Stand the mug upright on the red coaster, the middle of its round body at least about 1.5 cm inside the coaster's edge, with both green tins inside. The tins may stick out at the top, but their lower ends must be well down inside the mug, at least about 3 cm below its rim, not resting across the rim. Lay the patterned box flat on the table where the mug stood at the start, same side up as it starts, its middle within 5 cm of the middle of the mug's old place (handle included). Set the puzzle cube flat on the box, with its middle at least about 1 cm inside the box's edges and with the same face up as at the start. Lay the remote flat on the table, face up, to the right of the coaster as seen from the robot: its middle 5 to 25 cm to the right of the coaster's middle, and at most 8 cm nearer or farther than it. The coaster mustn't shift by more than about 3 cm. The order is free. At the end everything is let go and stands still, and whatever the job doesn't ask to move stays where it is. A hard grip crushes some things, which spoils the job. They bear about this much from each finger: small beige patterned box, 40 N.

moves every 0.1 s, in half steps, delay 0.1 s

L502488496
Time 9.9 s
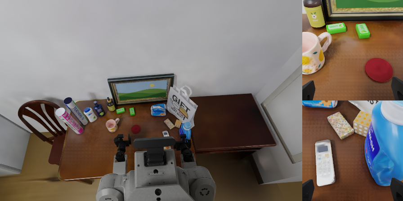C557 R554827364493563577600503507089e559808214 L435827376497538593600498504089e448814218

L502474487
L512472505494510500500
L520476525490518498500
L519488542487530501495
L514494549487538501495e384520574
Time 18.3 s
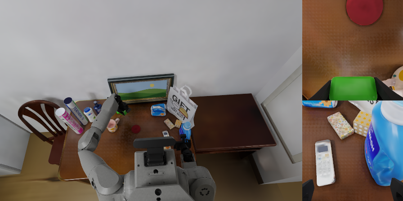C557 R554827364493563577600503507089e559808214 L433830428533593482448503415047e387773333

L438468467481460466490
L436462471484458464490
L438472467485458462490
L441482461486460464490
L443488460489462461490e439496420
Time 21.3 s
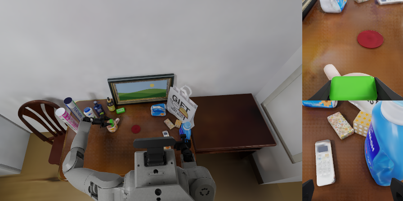C557 R554827364493563577600503507089e559808214 L403840412590541516516503401047e370781303

L503514497499502499510
L501504499500500500508
hold
L499504499
L499504496
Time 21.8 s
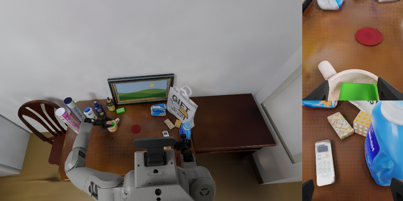C557 R554827364493563577600503507089e559808214 L404843412590540515515502401056e371783304

L500502497
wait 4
L499490499
L499480499499502501500
L495478494498510513494
L489478491497518524494
L489476491500528535491
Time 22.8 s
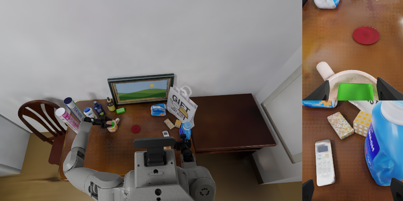C557 R554827364493563577600503507089e559808214 L403840410587548508509501400050e369779304

L489474497502532538495
L489476497505534544493
L489478494506534546495
L488478489509536546492
L484478491512538543494
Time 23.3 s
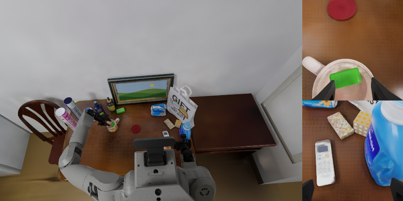C557 R554827364493563577600503507089e559808214 L400837407561578487478502403039e365771308

L482480489515540543491
L482482489516542542494e476456503
L484484488516540536494e475458496
L478478493519538534500
L472478496520528525500
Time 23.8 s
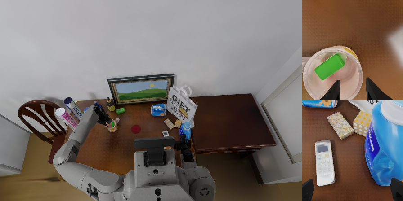C557 R554827364493563577600503507089e559808214 L395834404524596484444500417028e360763308

L468490486516522521500
L478508487508512512500
L486524488
L497520494
L502512496
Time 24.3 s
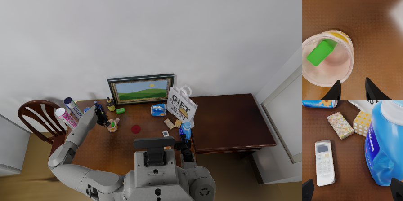C557 R554827364493563577600503507089e559808214 L391834402513599490436500423028e357760305

L503504500
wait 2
L508528500
L516552499
L517578495
L513590491
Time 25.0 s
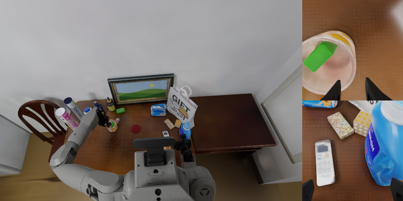C557 R554827364493563577600503507089e559808214 L393842403513599490436501423028e359763306

L505568493
L502544496
L501520499499500499472
L500504503500498500472
L499498501500498500485
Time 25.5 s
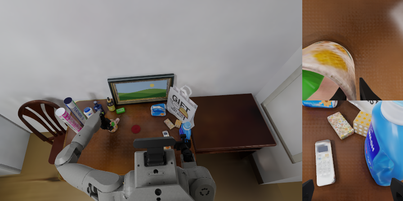C557 R554827364493563577600503507089e559808214 L393853401513598488436499423009e362767307

L501498501500500500491
L501498501500500500491
L501498501500500500491
L501486501
L501474501
L512450505
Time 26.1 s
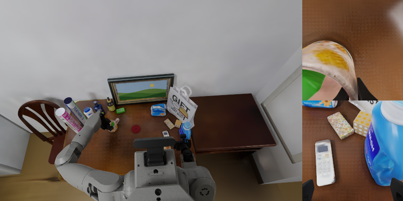C557 R554827364493563577600503507089e559808214 L393853400512598487436497423009e362767307

L529428514
L566428519506494497491
L595440522506490497491
L623462508503490497491
L639476502502492496491
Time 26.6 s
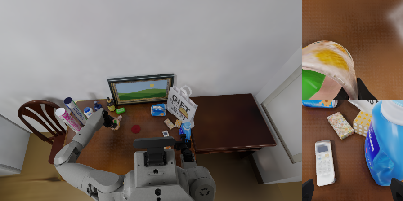C557 R554827364493563577600503507089e559808214 L408841402512599488442497418009e363766309

L643480495502492496491
L638480492502490496491
L628482487503490497491
L623486484503492497491
L600506483
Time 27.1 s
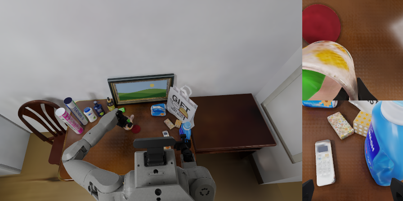C557 R554827364493563577600503507089e559808214 L440838398514599490451499413009e370772315

L580522485
L541528492
L516524499
L498508507
L497496511
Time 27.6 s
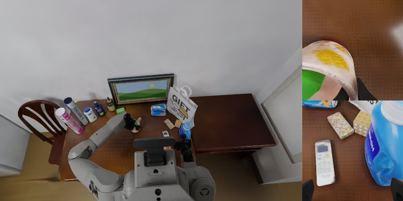C557 R554827364493563577600503507089e559808214 L450845396515598490450499413009e375777317

L501492507
L503490506
L503490506
L503490506
L503492506
L503492506
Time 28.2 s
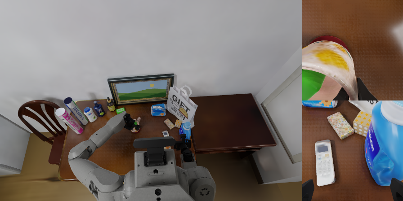C557 R554827364493563577600503507089e559808214 L450845396515598491450499413009e375777317

L500496503
hold
hold
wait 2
L504512502496500504491
L511524501491500505491
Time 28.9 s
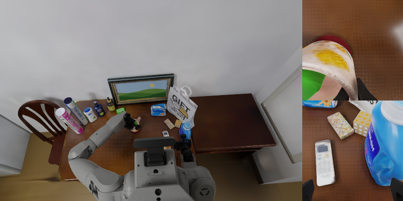C557 R554827364493563577600503507089e559808214 L450844396515598490450499413009e376778318

L514532501493500504491
L513536499
L506530497
L500528497
L499518496499500501519
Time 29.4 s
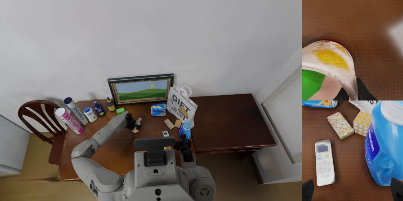C557 R554827364493563577600503507089e559808214 L451851397513598487451495413009e379779320

L502510496500500500519e498496504
L502506496499502501516e498494504
L496508493
L495512491
L498514489
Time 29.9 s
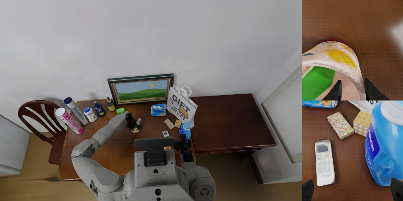C557 R554827364493563577600503507089e559808214 L453849398514598489450497413026e379779320

L496512490
L497508494
L497504497
hold
hold
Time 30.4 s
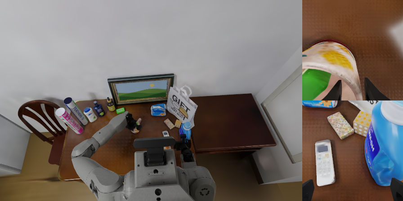C557 R554827364493563577600503507089e559808214 L452851397513598488450496414026e379778320

hold
L500490500
L500476500
L500448503
L500428503
L497404530506494500510
L493396546508490500510
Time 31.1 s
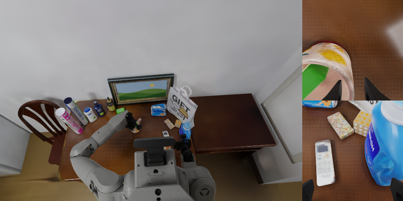C557 R554827364493563577600503507089e559808214 L452840397512598486451494413030e377775322

L489410574512478505514
L482428594515468508510e505456544
L471456609518462511515e515462546
L467468616518458511510
L461484618518456514514
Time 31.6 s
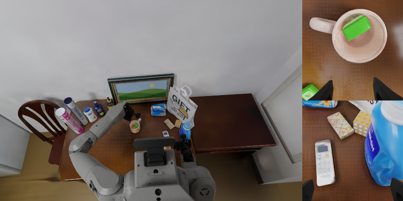C557 R554827364493563577600503507089e559808214 L445825419506600502477503403051e380768330

L460504608516458515510
L459520601515460519515
L457530595512462522510
L457538590509464522508
L460540584509464522500
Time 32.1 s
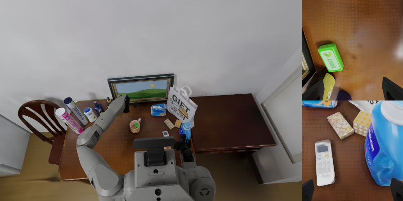C557 R554827364493563577600503507089e559808214 L432832443485598512512513402068e392768341

L460548579508470517500
L464560570505478512500
L473568548503488506500
L484570530
L498556513
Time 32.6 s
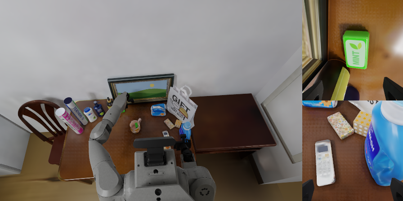C557 R554827364493563577600503507089e559808214 L421846459472595513526521406069e408770349

L500542503
L507518502
L504502504
L505496503
L504494504
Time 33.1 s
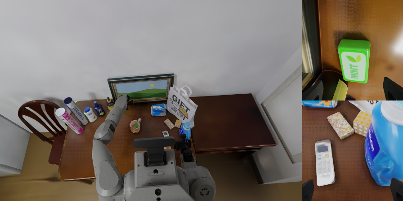C557 R554827364493563577600503507089e559808214 L421852458473595512527519406069e414773350

L504494504
L503496503
L503496503
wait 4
L507510502
L512520505
L512542505501502501500
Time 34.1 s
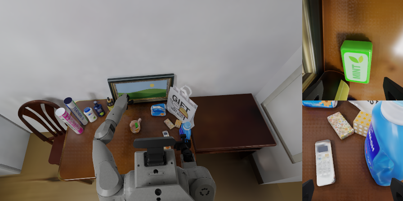C557 R554827364493563577600503507089e559808214 L421853460473595513527520406069e416773350

L510556505
L503560500
L500558494
L502540496
L503524497
